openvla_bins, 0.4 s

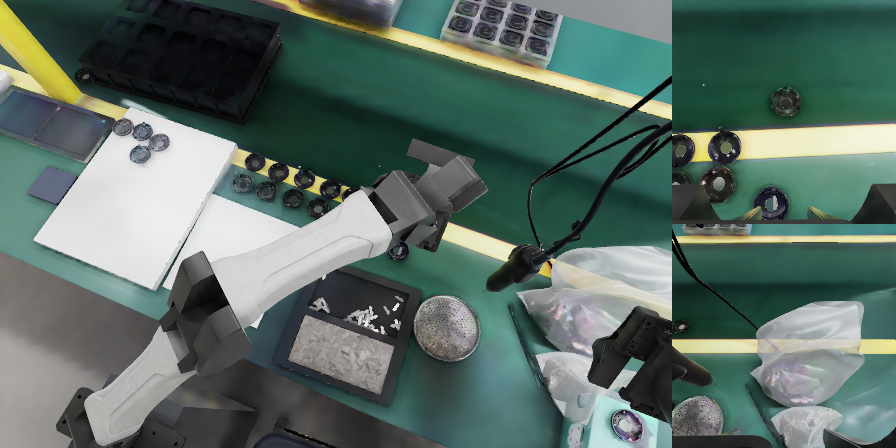R 350 163 512, 28 -36 89, 93 34 -15, 73. L 131 15 735, 25 -10 96, 91 37 -20, 40. Camera 762, 0 -41 -91

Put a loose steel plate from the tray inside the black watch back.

128 128 128 128 128 128 254 110 133 113 126 124 128 255
